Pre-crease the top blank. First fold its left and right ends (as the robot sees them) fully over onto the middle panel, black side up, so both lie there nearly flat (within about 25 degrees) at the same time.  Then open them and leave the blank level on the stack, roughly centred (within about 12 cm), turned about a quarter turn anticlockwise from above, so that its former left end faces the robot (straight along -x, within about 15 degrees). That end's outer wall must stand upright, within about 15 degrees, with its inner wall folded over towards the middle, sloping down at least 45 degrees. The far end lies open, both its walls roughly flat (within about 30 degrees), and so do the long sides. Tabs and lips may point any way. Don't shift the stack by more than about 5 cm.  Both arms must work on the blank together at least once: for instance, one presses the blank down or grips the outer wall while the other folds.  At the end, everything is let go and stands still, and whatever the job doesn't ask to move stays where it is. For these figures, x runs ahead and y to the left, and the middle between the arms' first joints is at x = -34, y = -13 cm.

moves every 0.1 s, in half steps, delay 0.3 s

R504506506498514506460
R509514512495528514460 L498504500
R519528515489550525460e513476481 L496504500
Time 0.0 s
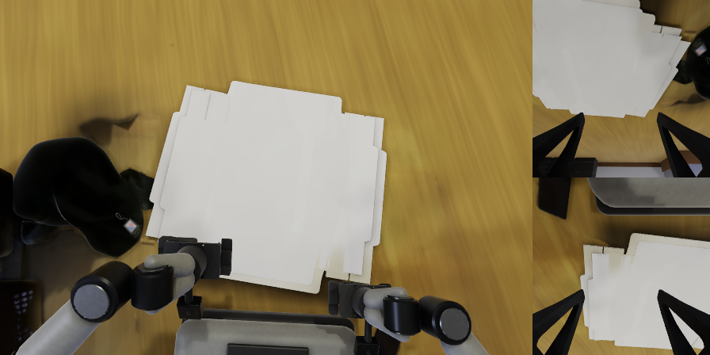C579 R552683216499600498400499505089e606624152 L469658246502596528400501505089e402617178

R525538519488564533472e513476475 L498502500
R537544528486580539488
R535554526480592547500 L498504500
R539562524478596549500
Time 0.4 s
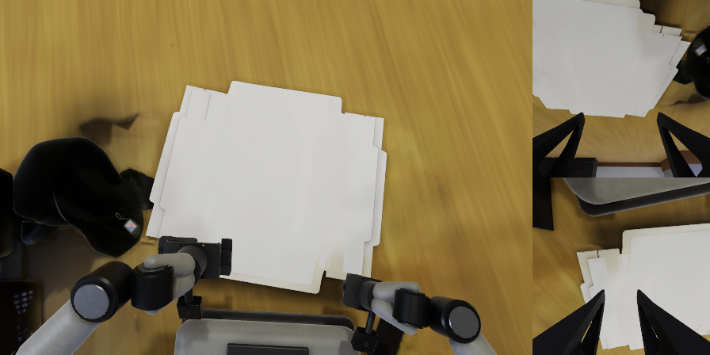C579 R555686220483599497407485535029e607623149 L469658246502596528400501505089e402617178

R539560526480596549500
R538556532482598549500
R536556532483598551500
R538556536476596549500
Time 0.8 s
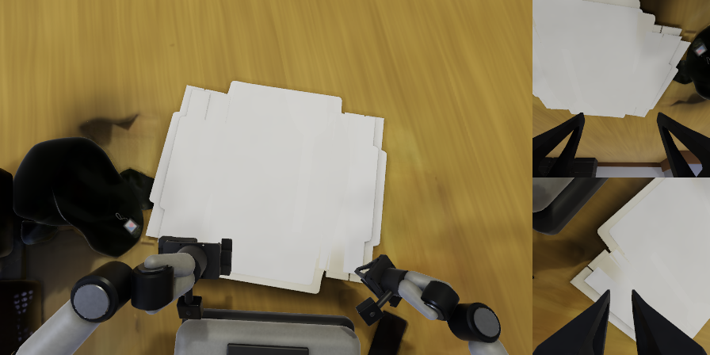C579 R564696229450586511465468588026e605629139 L469658246502596528400501505089e402617178

R542554540472594549500
R540552542464590550500
R542552546458588550500
R544552548456586550500
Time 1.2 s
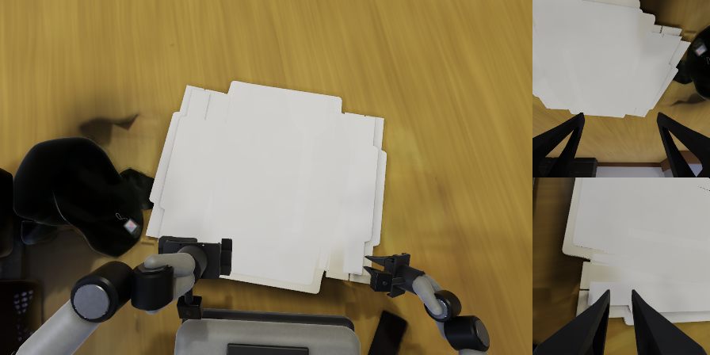C579 R571706235440573533529482594026e599640134 L469658246502596528400501505089e402617178

R543550552456586550500
R539550550456584550500
R537550550456582550500
R530542545462572546500
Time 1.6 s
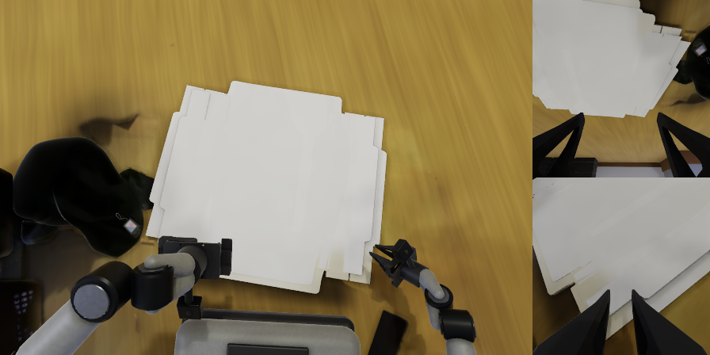C579 R582717243442565549578527557026e591650139 L469658246502596528400501505089e402617178

R524534541470562540500
R514522533479542527500
R503516524485528519500
R499506514493514510500
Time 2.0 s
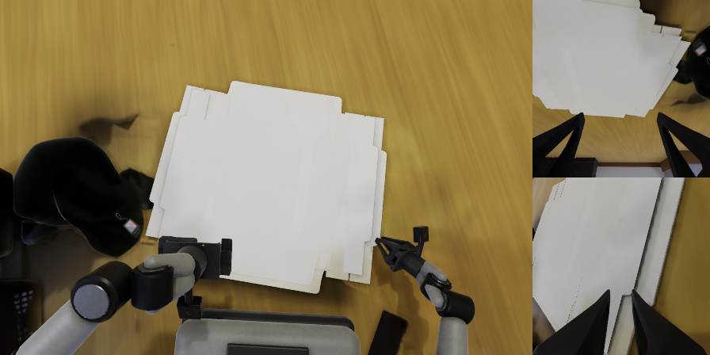C579 R591728250452564560579562498026e582657151 L469658246502596528400501505089e402617178

R496502506498506504500
R494502500
R494504500
R492504500
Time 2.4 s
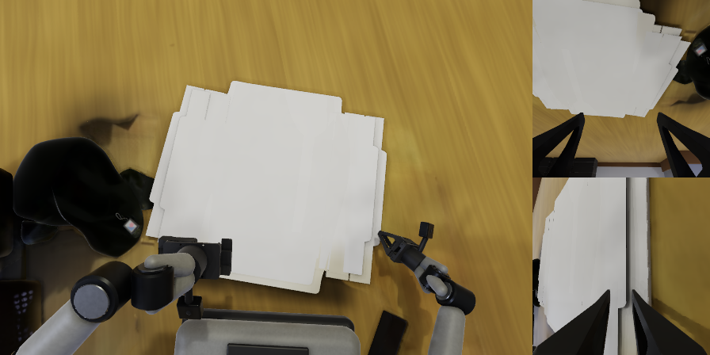C579 R592729253454563562575566489026e579658156 L469658246502596528400501505089e402617178

R492504498
R494502498
hold
hold
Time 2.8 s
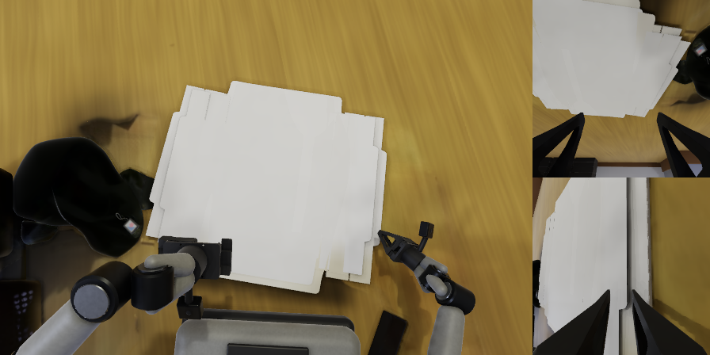C579 R591729253454563562574566488026e579658156 L469658246502596528400501505089e402617178

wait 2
R494512502
R490524505500498500500
R484530505
R482524507
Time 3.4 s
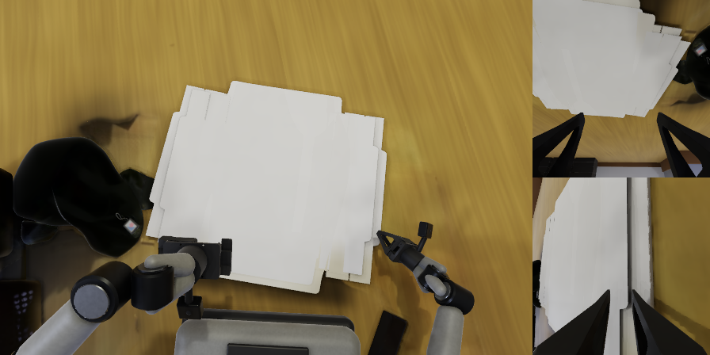C579 R591729253454563562574566488026e578658157 L469658246502596528400501505089e402617178

R480518509
R476518507
R480518505
R490516503
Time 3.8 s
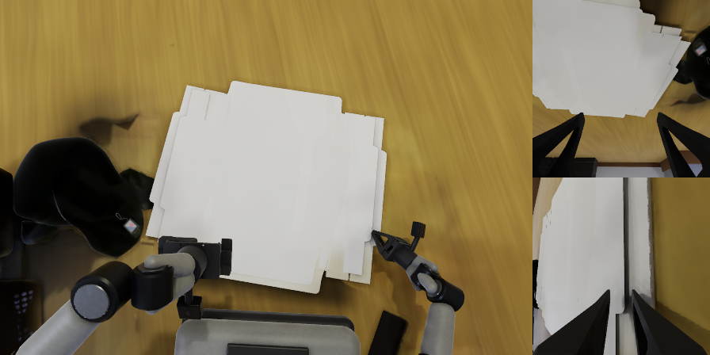C579 R588735253453563562574567488026e577658159 L469658246502596528400501504089e402617178

R500508502
R498508500
R498508498
R498508498
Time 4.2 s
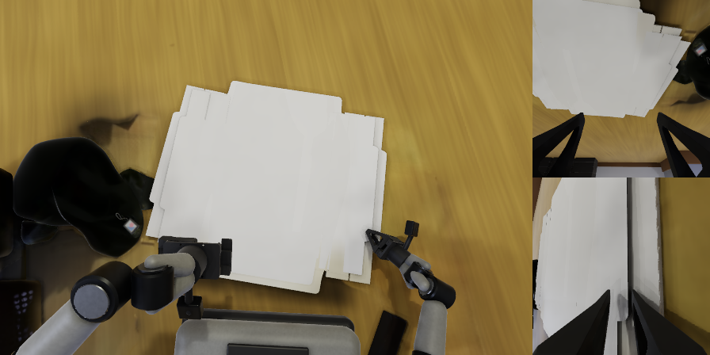C579 R585737254453562562573567488026e576659160 L469658246502596528400501504089e402617178

R498506498
R498506496
R498506498
R498506498
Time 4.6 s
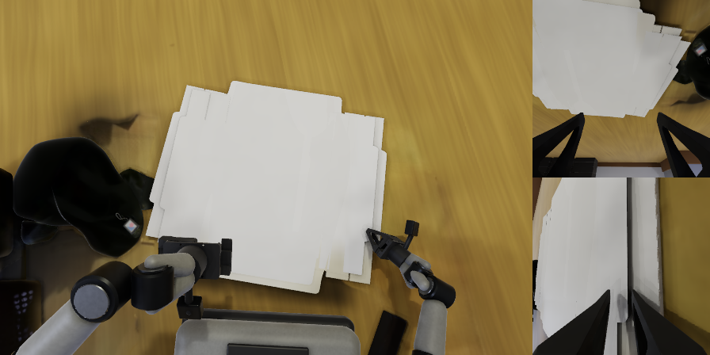C579 R585737255453562562573567489026e576659160 L469658246502596528400501504089e402617178

R498504498
R496504496
R498504496
R498504496
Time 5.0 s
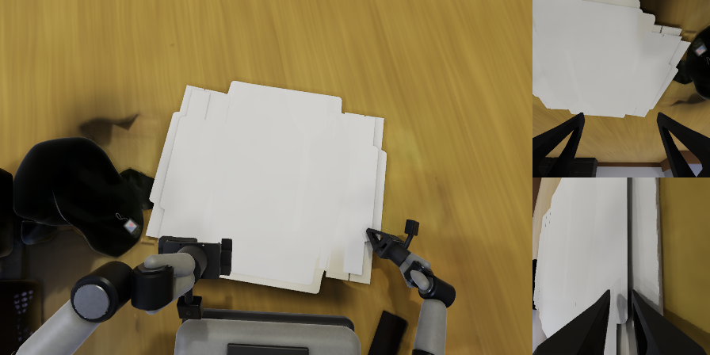C579 R586737255453563562574567489026e576659160 L469658246502596528400501504089e402617178

R498504496
R498500496
R498498496
R496498498
R494498498
R492498498
R490498499
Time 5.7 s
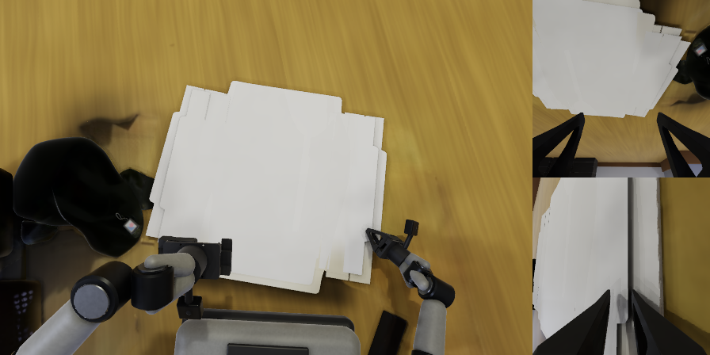C579 R585737255453563562574566489026e575659160 L469658246502596528400501504089e402617178

R492484500
R494468500
R494478502
R494494508
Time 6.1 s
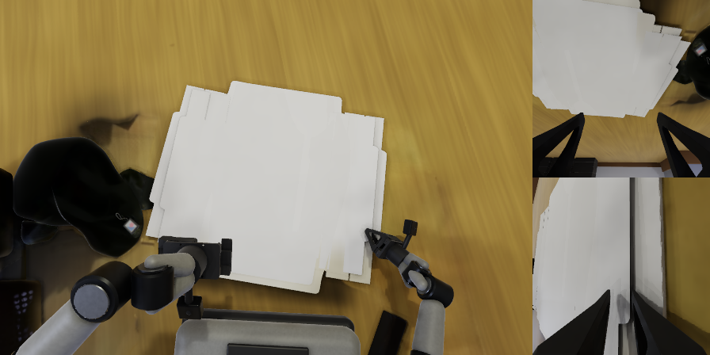C579 R584737254454564561575565489026e575660159 L469658246502596528400501504089e402617178

R496498508
R500496506
R506490508
R506490506
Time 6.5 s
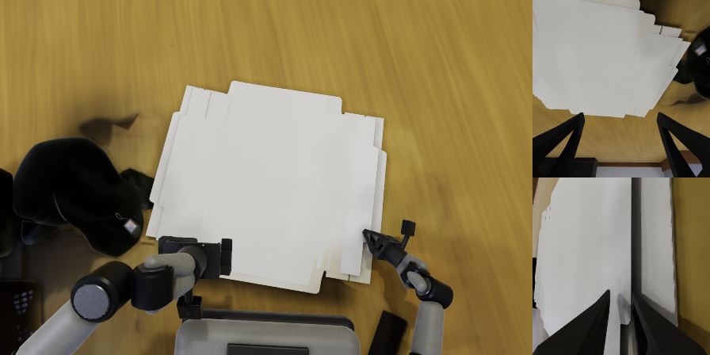C579 R581736254453564561574566488026e574660158 L469658246502596528400501504089e402617178

R506490506
R506490508
R506492506
R504494504
R502494504
R502496504
R502496504
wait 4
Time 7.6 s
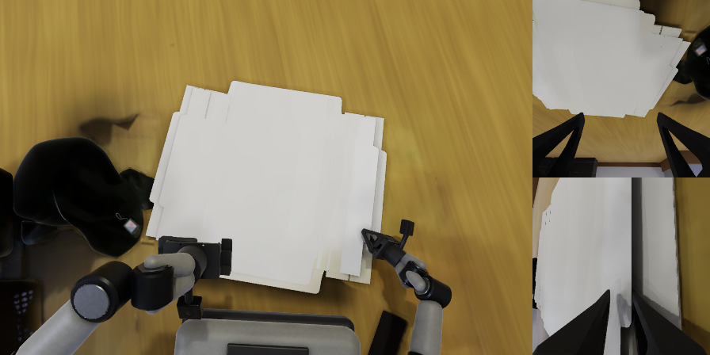C579 R582735254453563561574566488026e574660158 L469658246502596528400501504089e402617178

R500500500500500502474 L500500500500500500460
R500500500500500502473 L500500500500500500460
R500500498500500500487 L500500500500500500460
L500500500500500500473
L500500500500500500489
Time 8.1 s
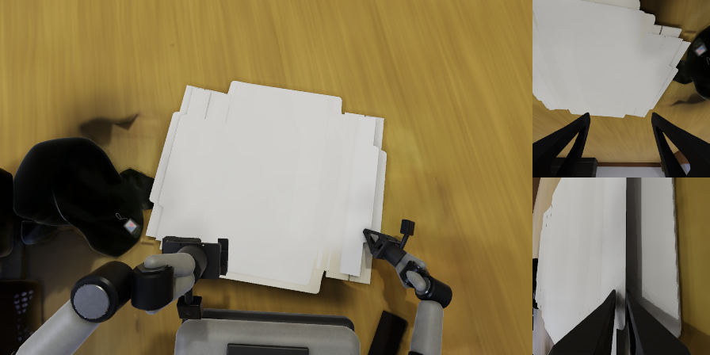C579 R582735255452563562573567489003e574660158 L469658246502596528400501504055e402617178

hold
hold
hold
hold
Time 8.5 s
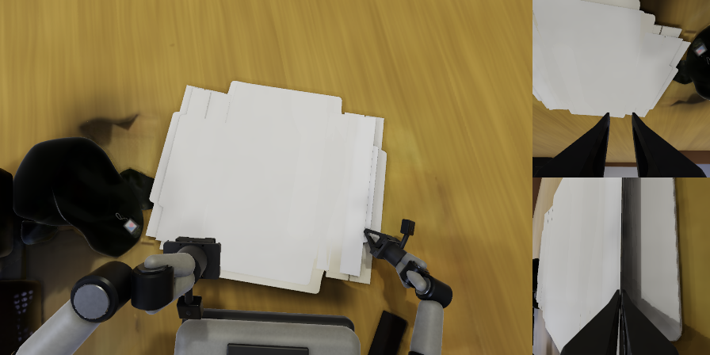C579 R582735255452563562573567489003e574660158 L469658246502596528400501504027e402617178

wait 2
R516490503498494496497 Le494466500
R532478506497488490497 Le492456500
R553450513499482484497 L494494502
R559430517499478480497 L498498502
R537412516499478482497
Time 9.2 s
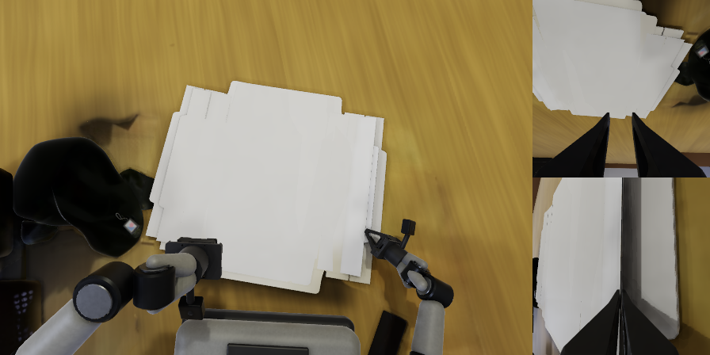C579 R584733255452564560575565490003e577658158 L469658246502596527400501505027e401615178

R513402515501480488497 Le496458500
R476410509502484492497 Le496450500
R454420504502490496498 L494492504
R430436502502494496498 L486512505504498496500
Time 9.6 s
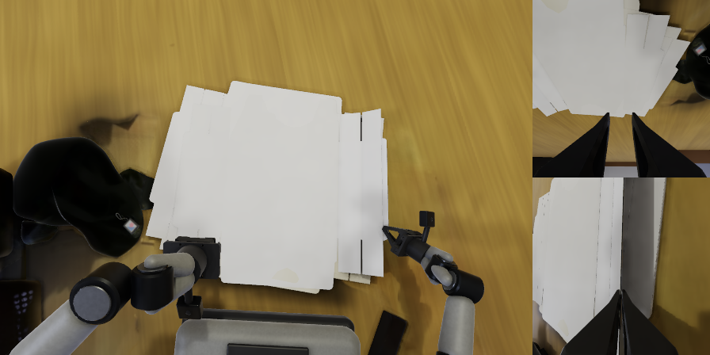C579 R591718257452571552583556501002e584653159 L469659245503596526400502505027e401611178

R416454494500496496498 L480540497501498490500
R398470493502496498498 L460570496501496486500
R396478493502498500498 L452588494503496480500
R396492495502498496498 L439606491503494478500e478482453
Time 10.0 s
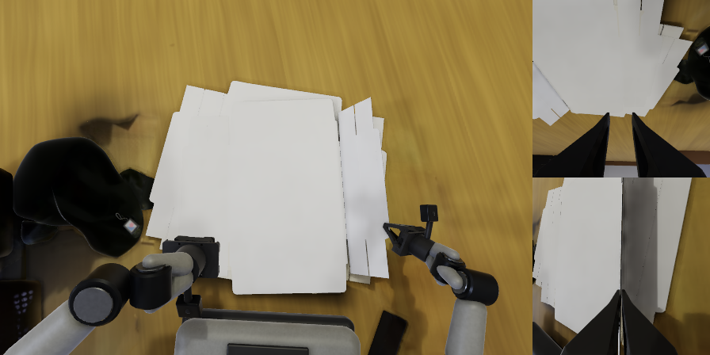C579 R581704257455574550586550505002e582655156 L466661247504596529400504503027e399608175

R394500497502498492498 L437612487503494476500e482484459
R394516497503498486498 L431612487503494476500
R398526495503500484498e443528487 L429614488503494476500
R408542495503500482498e453522486 L431610491505494474500
